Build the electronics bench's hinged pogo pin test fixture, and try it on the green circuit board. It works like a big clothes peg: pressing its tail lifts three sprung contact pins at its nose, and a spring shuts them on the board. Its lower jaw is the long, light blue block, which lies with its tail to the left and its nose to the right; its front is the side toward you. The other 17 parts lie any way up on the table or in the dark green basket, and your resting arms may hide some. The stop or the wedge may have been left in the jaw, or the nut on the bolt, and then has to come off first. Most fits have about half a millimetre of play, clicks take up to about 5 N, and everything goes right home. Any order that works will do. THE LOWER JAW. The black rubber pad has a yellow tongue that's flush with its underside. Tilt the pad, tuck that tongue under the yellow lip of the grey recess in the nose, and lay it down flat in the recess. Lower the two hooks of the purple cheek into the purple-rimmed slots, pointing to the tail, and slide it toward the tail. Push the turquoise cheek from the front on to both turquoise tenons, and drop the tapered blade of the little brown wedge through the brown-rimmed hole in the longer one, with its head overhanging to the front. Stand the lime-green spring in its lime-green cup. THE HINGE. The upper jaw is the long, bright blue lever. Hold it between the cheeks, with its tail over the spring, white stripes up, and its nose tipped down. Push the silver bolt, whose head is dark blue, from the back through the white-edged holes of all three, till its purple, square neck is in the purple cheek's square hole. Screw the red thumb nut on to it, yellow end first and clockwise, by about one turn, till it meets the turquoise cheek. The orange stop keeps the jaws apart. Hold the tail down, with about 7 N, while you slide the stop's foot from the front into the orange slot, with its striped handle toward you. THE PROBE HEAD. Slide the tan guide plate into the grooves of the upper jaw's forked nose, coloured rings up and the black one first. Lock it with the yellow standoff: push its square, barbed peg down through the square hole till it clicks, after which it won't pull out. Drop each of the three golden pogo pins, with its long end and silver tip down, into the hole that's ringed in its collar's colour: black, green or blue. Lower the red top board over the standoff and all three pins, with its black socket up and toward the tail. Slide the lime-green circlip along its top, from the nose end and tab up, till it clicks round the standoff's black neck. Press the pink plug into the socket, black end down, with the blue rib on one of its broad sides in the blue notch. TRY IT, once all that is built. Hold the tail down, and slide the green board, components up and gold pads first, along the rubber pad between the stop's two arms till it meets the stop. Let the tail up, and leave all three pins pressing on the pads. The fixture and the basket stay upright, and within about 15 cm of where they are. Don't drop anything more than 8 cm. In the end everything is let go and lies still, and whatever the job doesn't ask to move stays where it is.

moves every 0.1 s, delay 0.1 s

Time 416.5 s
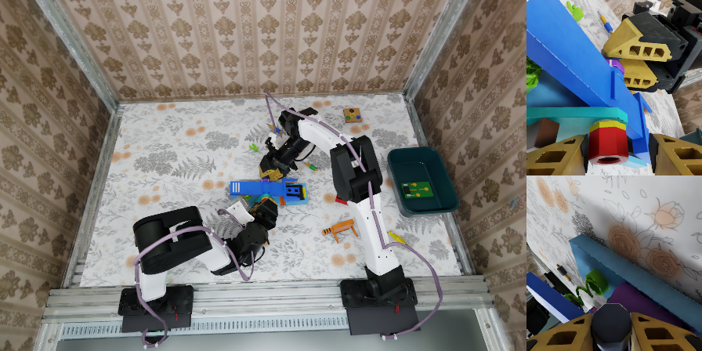C561 R489722370435566463571570502021 L491718348529525592559419503040

L501510500
L500507501
L499504501
L499502500
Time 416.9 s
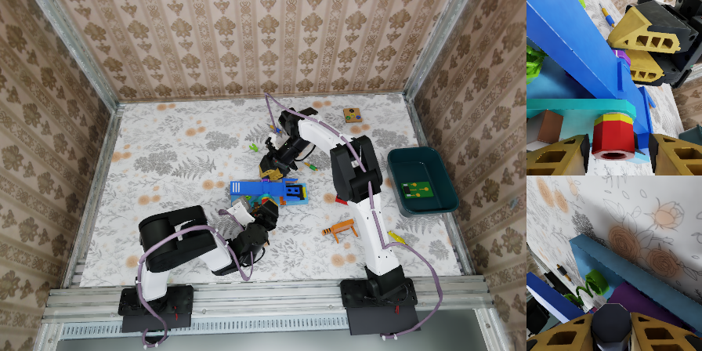C561 R489722370435566463571570502021 L491721348531526591558419504040

hold
hold
L499501500500499501472
L499501500500499501471
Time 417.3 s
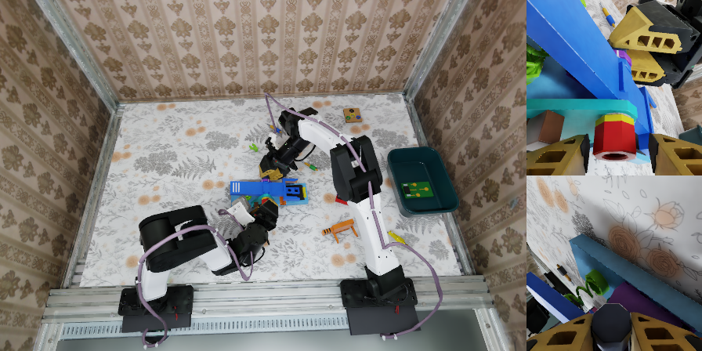C561 R489722370435566463571570502021 L491721348531526591558419504027

L499501500500500501485
L500500500500500500487
L500500500500500500487
L500500500500500500487
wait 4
L502499500501502502490
L504498499503505504490
L497507499501505512490
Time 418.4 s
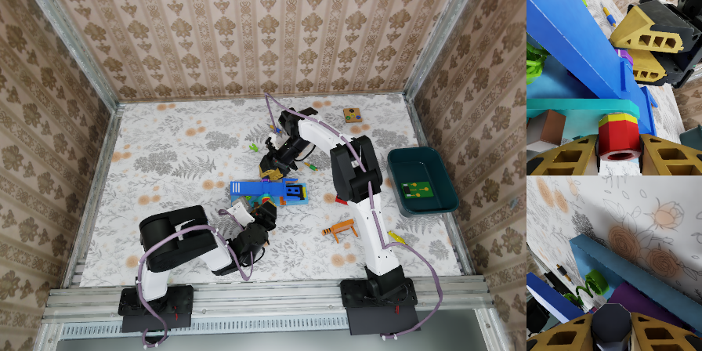C561 R489722370435566463571570502021 L491721348531526591559419503025

L492516498500505518490
L490516498499504517490
L492515497498503519490
L491514496498503523490
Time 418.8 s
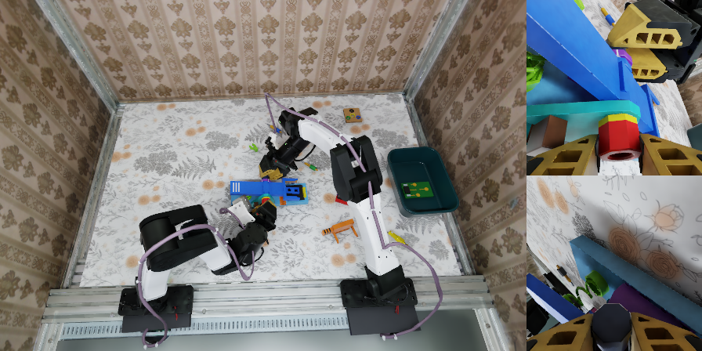C561 R489722370435566463571571502021 L491721349531527591564423501025

L491513496497502526490
L492512495497502529490
L491512495496501530490
L490511496497501530490
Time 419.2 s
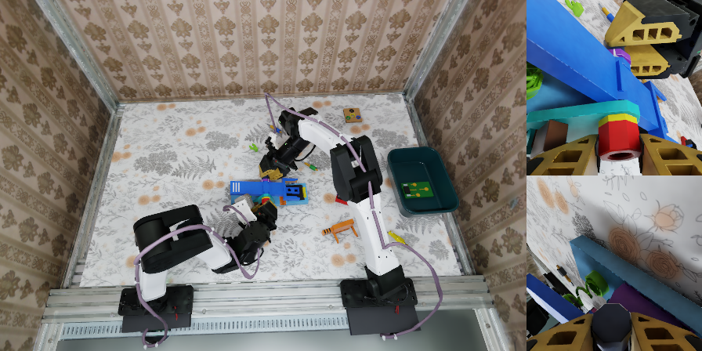C561 R489722370435566463571571502021 L491721349528532591575433500025

L489511496497500531490
L489510496497501531490
L489509496497501532490
L488509495496501532490
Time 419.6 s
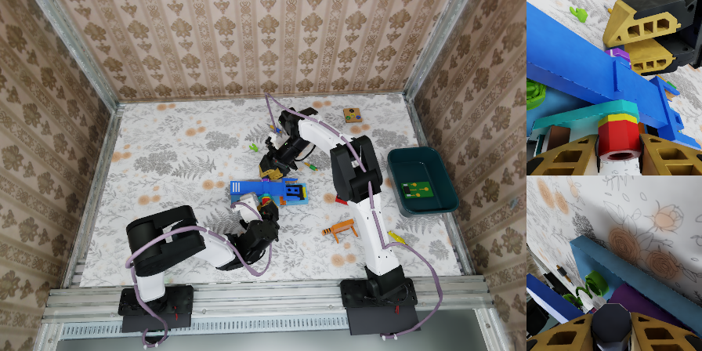C561 R489722370435566463571571502021 L491722349521537591586449501025

L489508495496501532490
L488507495496501532490
L488507494496502532490
L488506494496502531490
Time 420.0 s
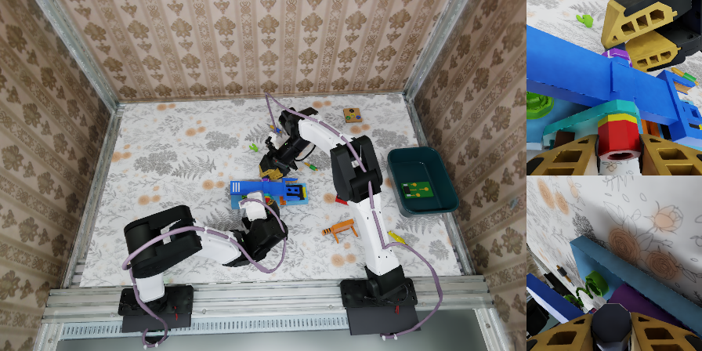C561 R489722370435566463571571502021 L490722349512542590595468503025

L488505494496502531490
L488504494496502531490
L487504495497501532490
L486504495498501532490
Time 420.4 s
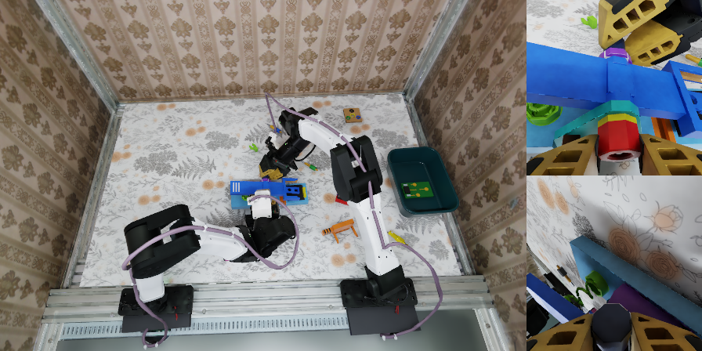C561 R489722370435566463571571502021 L490721349504547588599487502025

L485504496499500533490
L486503496499500533490
L486501496499500533490
L486501496499501532490
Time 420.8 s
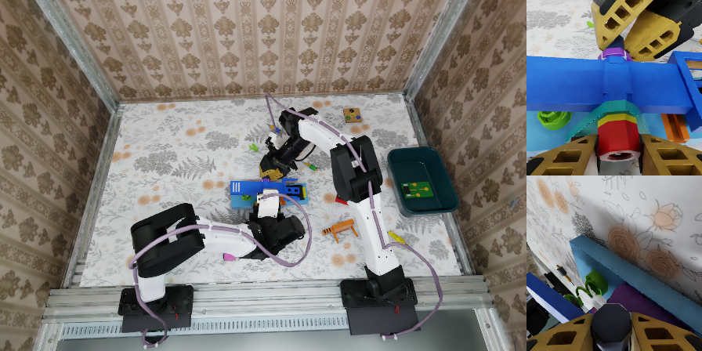C561 R489722370435566463571570502021 L490721349494547588600508502025

L486500496499501532490
L486500496499501533490
L486499496499501533490
L487498496498501533490
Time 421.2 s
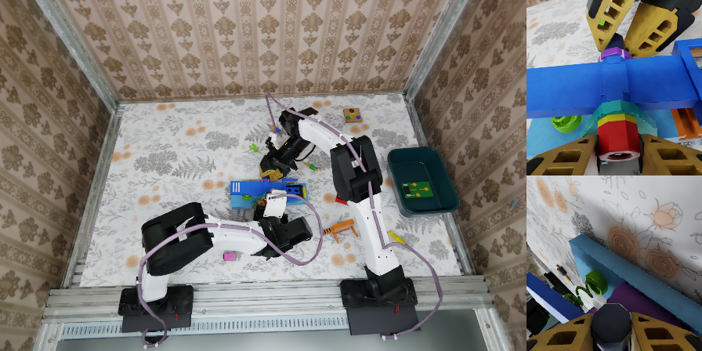C561 R489722370435566463571570502021 L490721349485546587596527502025

L487497496498501533490
L487497496498501533490
L488496496498501531490
L488496496498501531490
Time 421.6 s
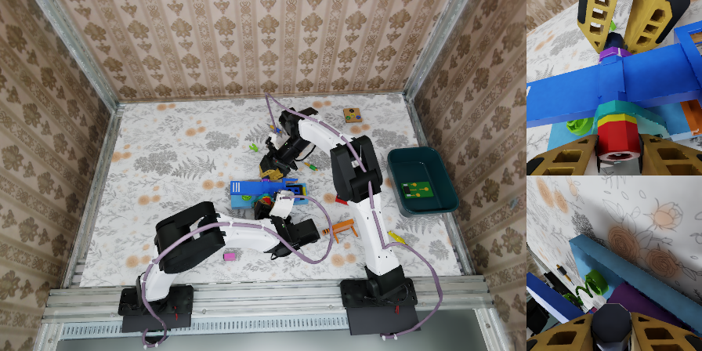C561 R489722370435566463571571502021 L490721349475544587588548501025

L488495496498502530490
L500500500500500500490
L500500500500500500490
hold
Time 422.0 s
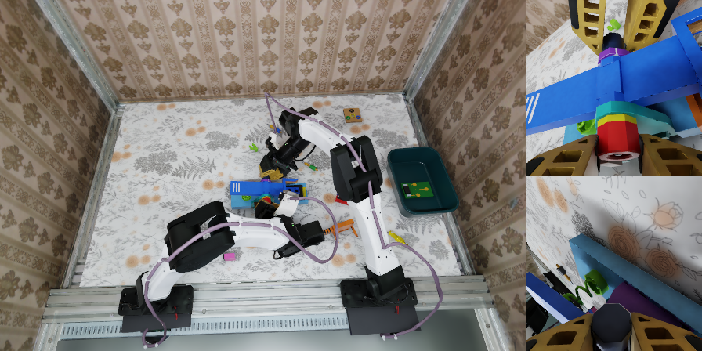C561 R489722370435566463571571502021 L490721349471541587583556502025

hold
hold
R500500500500500500506 L500496497500501502490
L501493496501502503490
R500500500500500500516 L500492497501501503515
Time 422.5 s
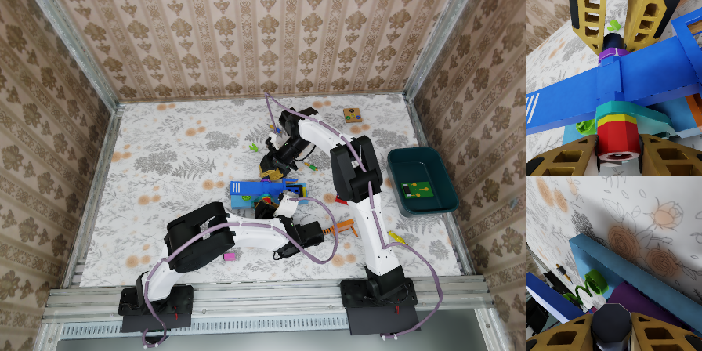C561 R489722370435566463571571502021 L490721349471541587583556502025

R500500500500500500516 L500492498501501502516
R501500500500500500510 L500493498501501502512
L500493498
R506496500499499499500 L499492493500500503500
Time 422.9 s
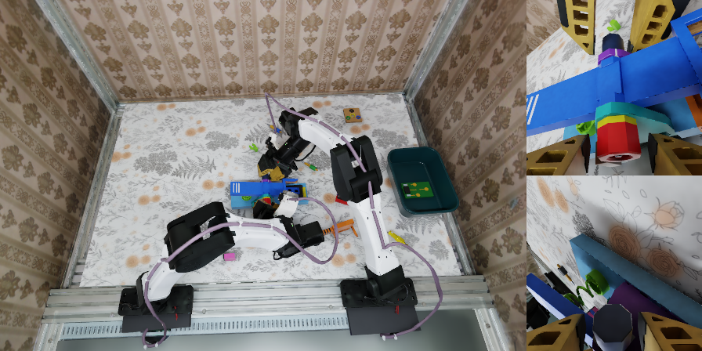C561 R489722370435566463571571501036 L490721349471541587583556502039

R510493500 L498491488499500504500
R512490500 L497491484499500505500
R512493499498499499500 L496493485499500505500
R511493502 L497494488499500504500
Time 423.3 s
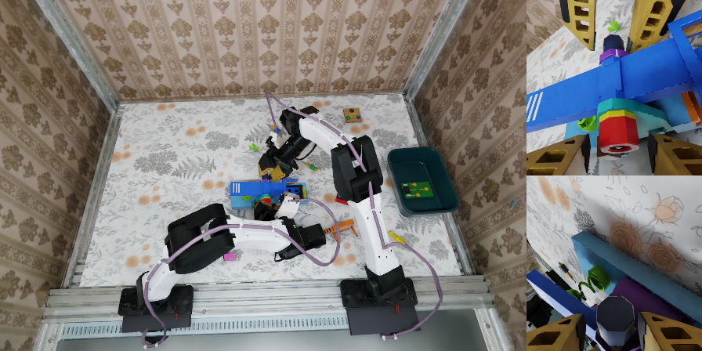C561 R490721370435566462571570500036 L490720346471541587583555501039

R510492503501498500500 L498495490499500503500
R509493505 L501495490
R509495507503498501500 L503495489499501502500
R509495509504499501500 L503495489
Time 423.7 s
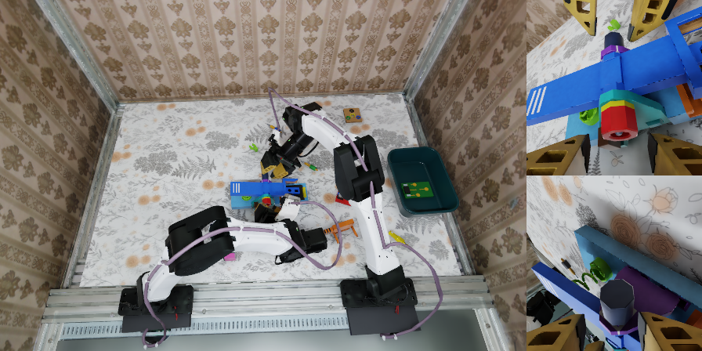C561 R492718370435566461571570500036 L492719344472542587585553502039

R508498508503499501500 L501497490499501503500
R506500507503498501500 L498498493499500504500
R504500506503498501500 L497499495499500505500
R503502505503498500500 L496499496499500505500
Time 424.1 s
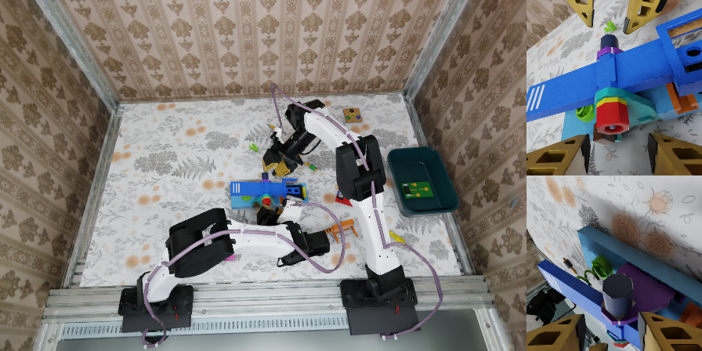C561 R493716371435566462571570500036 L493718343473542587586552501039

R504504504 L496499496499500506500
R504504504 L496500496499500506500
R503504504 L497500496500501505500
R503505503 L497500497500501504500
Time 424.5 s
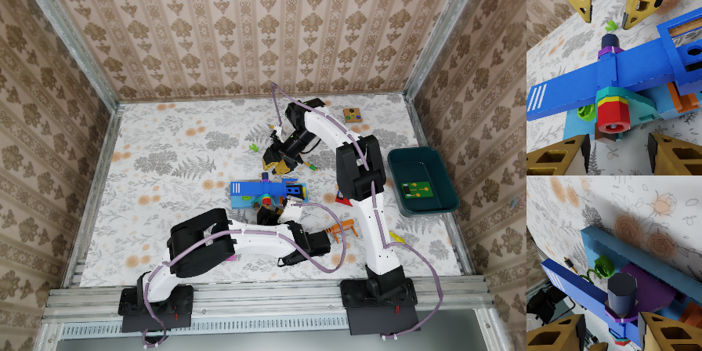C561 R493716372435566463570571502036 L493718342472542586584554501039

R502506501 L497499498
R502505500 L497499500
R501503500 L498499500
R501502500
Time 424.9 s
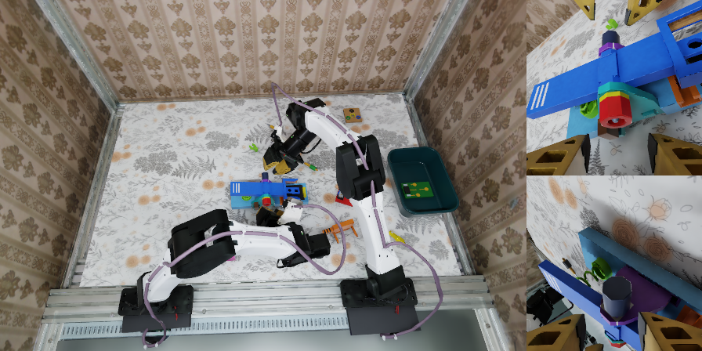C561 R494717372435566462570571502036 L492718342472542586583556500039

hold
hold
hold
hold
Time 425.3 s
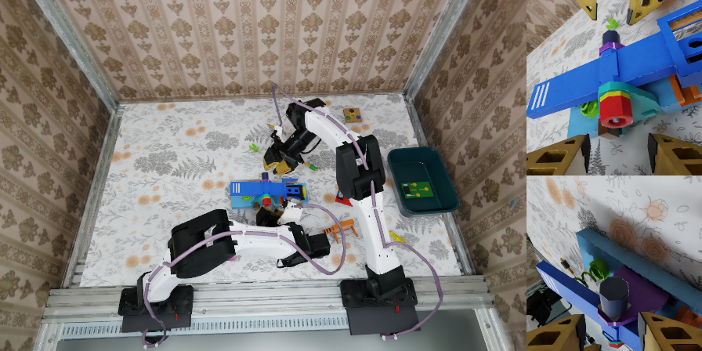C561 R494717372435567463571570503036 L492718342471542586583556500039

R507497497496504494500 L508498498498504494500
R513493495493508487500 L517497496495509487500
R518485492491513483500 L512489495491514484500
R521476490490517481500 L510476495489518480500
R522466487492520481500 L502467496487521479500
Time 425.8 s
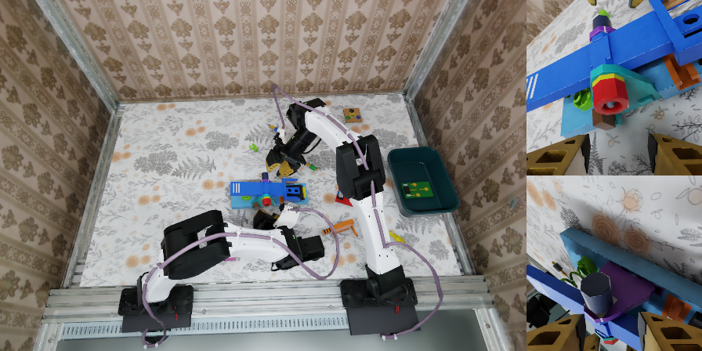C561 R497719371442572462580560492036 L489720339480549585584552489039

R523459483494521481500 L496469497486524481500
R524458478495522482500 L487476499485526484500
R525462476496522482500 L484481500485527486500
R526469473495523482500 L484482500486528485500
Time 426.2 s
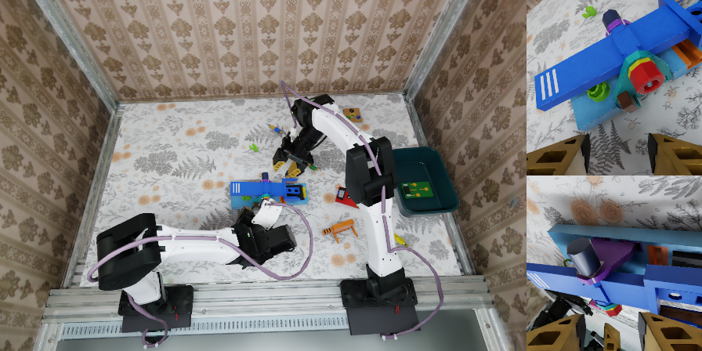C561 R504710365449579467586544474036 L478714337501563578585540467039

R525474474496523483500 L485481499487529484500
R519480480498518487500 L496482499491525485500
R519483480499518488500 L497479500493524484500
R520485478500519488500 L495478502494524483500
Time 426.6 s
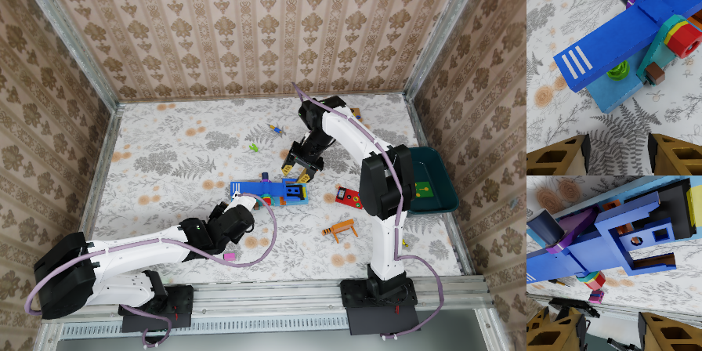C561 R511705358456585470586530458036 L467712337519572567581527448039

R517486481501517490500 L494479503497521484500
R518486481503518489500 L493474506500519484500
R519488480504520489500 L492476507501518485500
R516492482504517491500 L495479506501515488500
